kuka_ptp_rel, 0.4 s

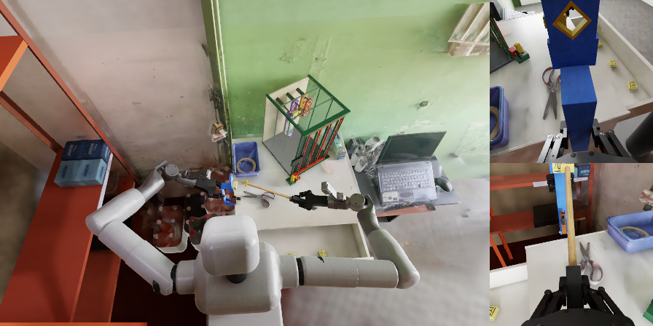R joints -68 84 44 -96 71 -20 68, 333 -265 146, 22 95 -22, 97 -23 1, 18. L joints -108 51 125 -91 -76 -9 -61, 387 65 143, -19 -87 -46, -98 21 -1, 30. Camera -133 -25 1241, 52 -1 -85, -5 -100 -1

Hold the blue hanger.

R: PTP_REL {A1 -0.12, A2 -1.82, A3 0.79, A4 1.24, A5 -2.61, A6 2.34, A7 -0.49}
R: GRIP(0.0)
L: GRIP(0.0)
